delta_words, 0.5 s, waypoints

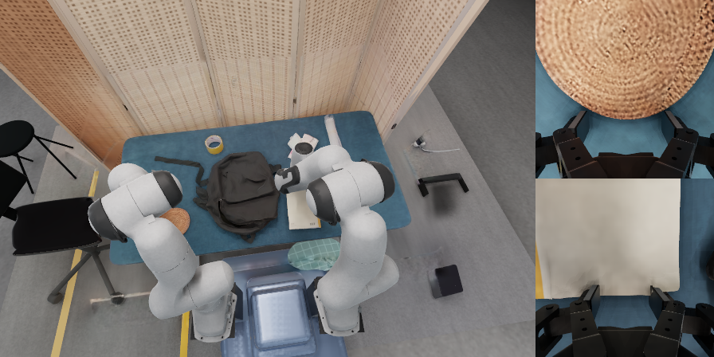R 113 1198 604, -1 100 0, -100 -1 0, 50. L -540 1213 478, 1 100 0, -57 1 -82, 71. Camera 1225, -2 88 48, 100 2 0

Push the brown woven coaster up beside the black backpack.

R right 15 down 10 near 83 cw 3 tipright 1 L right 65 up 1 near 44 ccw 1 tipleft 1 open 1
